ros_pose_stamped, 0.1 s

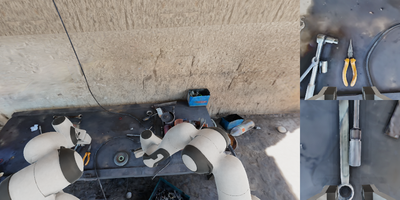R 430 58 32, 0 -1 -100, 31 -95 1, 27. L 452 533 186, 0 0 -100, -4 -100 0, 29. Camera -45 29 1133, 68 0 -73, -4 -100 -3
right_pose: {position: {x: 0.4305, y: 0.0584, z: 0.0323}, orientation: {x: 0.988, y: 0.156, z: 0.000, w: 0.006}}
right_gripper: {position: 0.0273}
left_pose: {position: {x: 0.4523, y: 0.5326, z: 0.1858}, orientation: {x: -1.000, y: 0.018, z: 0.001, w: 0.001}}
left_gripper: {position: 0.0294}

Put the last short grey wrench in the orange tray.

right_pose: {position: {x: 0.4404, y: 0.0684, z: 0.0144}, orientation: {x: 0.988, y: 0.157, z: 0.002, w: 0.003}}
right_gripper: {position: 0.0269}
left_pose: {position: {x: 0.4524, y: 0.5326, z: 0.1857}, orientation: {x: -1.000, y: 0.018, z: 0.001, w: 0.001}}
left_gripper: {position: 0.0292}
